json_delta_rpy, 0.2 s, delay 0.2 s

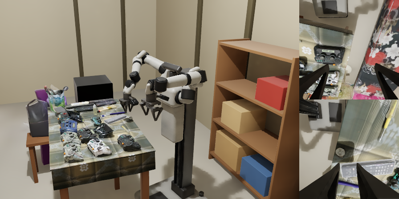R 306 -149 77, -1 0 -100, 100 8 -1, 33. L 390 271 211, 0 0 -100, -1 100 0, 89. Base. Camera 1161 1433 816, -52 -79 -34, -84 55 0

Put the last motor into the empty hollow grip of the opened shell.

{"right": {"position": {"x": -13.1, "y": -3.6, "z": -14.0}, "rotation": {"roll": -0.3, "pitch": 1.0, "yaw": -0.8}, "grip": 0.36}}
